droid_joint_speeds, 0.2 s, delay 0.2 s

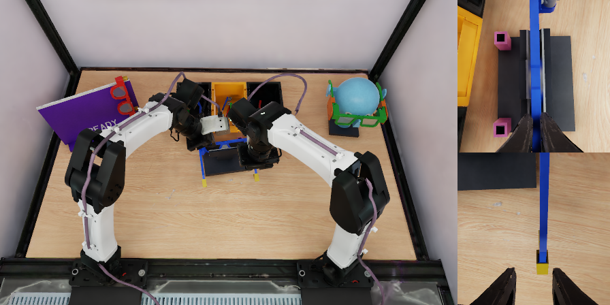R joints 39 103 86 -70 0 31, 268 -87 136, 5 3 -100, 15 -99 -2, 28. L joints -27 113 87 -45 25 49, 360 34 109, 7 -51 -86, -99 -14 0, 7. Camera -164 -6 964, 50 -1 -87, 0 -100 1

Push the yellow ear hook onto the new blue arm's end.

[0.00, 0.02, 0.02, -0.02, 0.00, 0.00, 0.70, 0.01, -0.01, -0.02, 0.03, 0.01, 0.00, 0.99]
